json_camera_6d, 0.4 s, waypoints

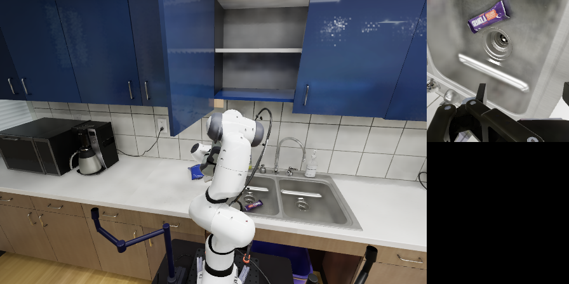R 72 242 1363, 52 61 60, -85 44 28, 88. Camera 1069, 0 -92 -40
{"arm": {"position": [0.072, 0.242, 1.363], "rotation": [0.091, 0.661, -0.745, -0.852, 0.439, 0.285], "gripper": 0.088}}

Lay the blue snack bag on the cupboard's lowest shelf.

{"arm": {"position": [-0.043, 0.192, 1.468], "rotation": [0.158, 0.586, -0.795, -0.915, 0.390, 0.106], "gripper": 0.088}}
